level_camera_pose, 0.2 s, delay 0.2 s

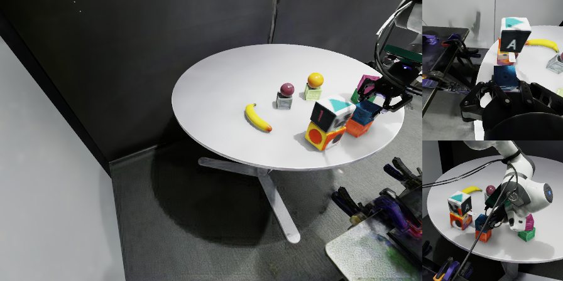R 470 448 534, -64 67 -38, -50 1 87, 54. Camera 533, -6 71 70, 100 8 0
R617612384436567462450501587054

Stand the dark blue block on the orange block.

R617612383436567463450501587088
